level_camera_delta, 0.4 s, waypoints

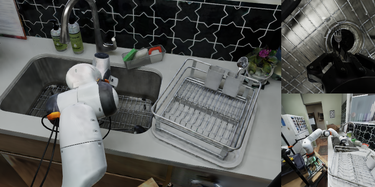R -232 1056 888, -14 99 -7, -62 -4 79, 24. Camera 848, 0 73 68, 100 0 0

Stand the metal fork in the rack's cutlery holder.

R498514509502498504501
